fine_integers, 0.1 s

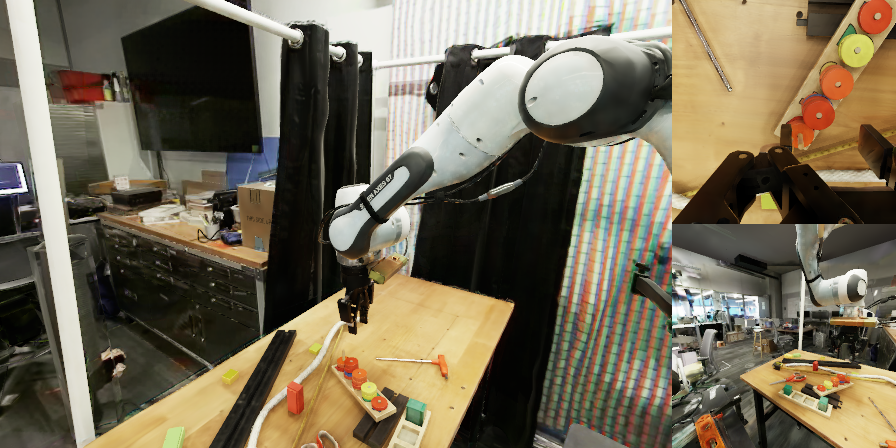R 628 -55 162, -6 -1 -100, -26 97 0, 48. Camera 136 468 606, 71 -65 -25, -68 -74 -1
62790,-5499,16181,4014,-30504,73,4847

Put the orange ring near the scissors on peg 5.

62376,-5047,16390,3945,-30608,-382,4877
